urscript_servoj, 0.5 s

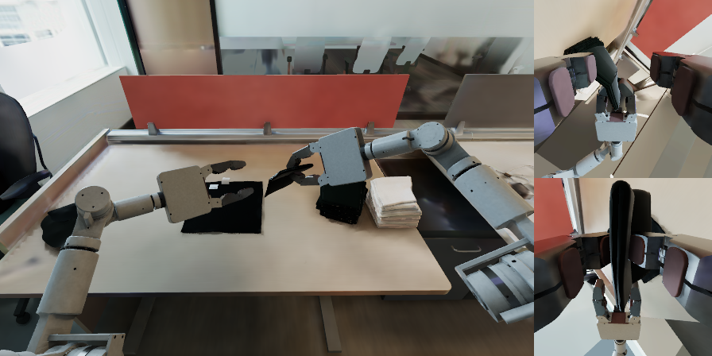R joints 160 -81 54 44 -108 60 68, 802 -81 228, 48 66 -58, -60 -23 -76, 17. L joints -113 -99 89 -90 -56 63 -72, 771 83 218, 57 -80 -17, 59 26 77, 85. Torso joints 260. Base. Camera 55 2 766, 79 0 -61, 0 -100 0
servoj([2.7864, -1.4155, 0.9379, 0.7655, -1.8817, 1.0555, 1.1796]) # right
rq_move(213) # right
servoj([-1.9684, -1.7241, 1.5570, -1.5753, -0.9859, 1.0972, -1.2625]) # left
rq_move(41) # left
set_torso([0.260])
set_base([0.000, 0.000, 0.0000])

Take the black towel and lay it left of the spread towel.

servoj([2.8863, -1.5522, 1.0604, 0.3888, -1.7702, 1.1005, 0.8336]) # right
rq_move(215) # right
servoj([-1.9577, -1.6852, 1.6044, -1.5803, -1.0117, 1.0570, -1.2826]) # left
rq_move(42) # left
set_base([0.000, 0.000, 0.0045])
